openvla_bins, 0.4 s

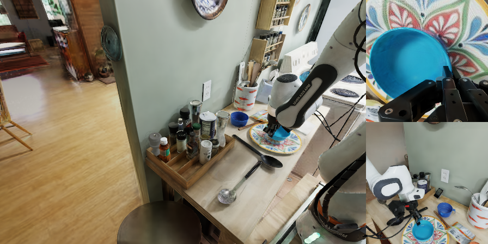R 454 64 930, 18 68 72, -81 51 -28, 5. Camera 644, 0 -82 -57

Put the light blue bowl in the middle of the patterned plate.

128 135 133 128 128 128 1
